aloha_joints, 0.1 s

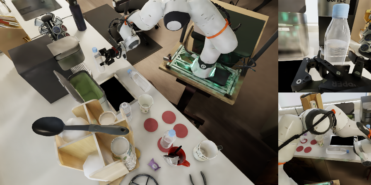R joints -49 48 -22 -107 136 105 30, 413 -644 103, 92 -39 -11, -39 -92 0, 85. Camera 878 29 923, -43 -29 -85, -56 83 0
[-0.860, 0.832, -0.390, -1.860, 2.378, 1.834, 0.530, 0.96]

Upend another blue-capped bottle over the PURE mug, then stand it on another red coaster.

[-0.851, 0.843, -0.390, -1.841, 2.378, 1.863, 0.541, 0.50]
